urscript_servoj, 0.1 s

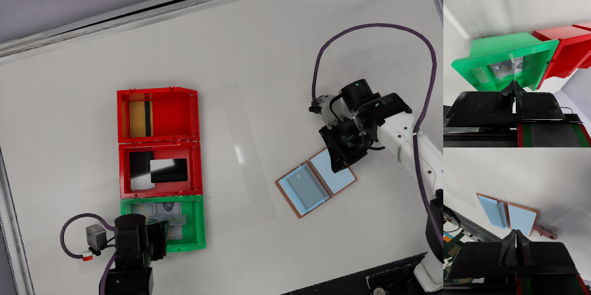R joints 6 116 80 -60 -24 -12, 300 -207 39, -15 39 -91, 28 -87 -42, 0. L joints -13 77 42 -32 0 -90, 277 206 67, 38 -8 -92, 90 -22 39, 1. Camera 294 66 1162, 10 -3 -99, -27 -96 0
servoj([0.1102, 2.0324, 1.3919, -1.0422, -0.4123, -0.2164]) # right
rq_move(255) # right
servoj([-0.2326, 1.3505, 0.7285, -0.5510, -0.0032, -1.5643]) # left
rq_move(253) # left

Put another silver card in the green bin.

servoj([-0.2311, 1.3642, 0.7224, -0.5464, 0.0019, -1.5552]) # left
rq_move(255) # left
